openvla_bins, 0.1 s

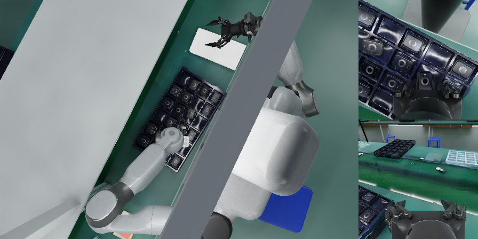R 122 -377 1308, -82 0 58, 7 -99 10, 89. L -39 100 1383, 0 7 100, -6 100 -7, 39. Camera 1480, 0 -7 -100

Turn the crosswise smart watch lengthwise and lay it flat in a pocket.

128 128 128 128 128 128 255 127 127 124 128 128 129 82
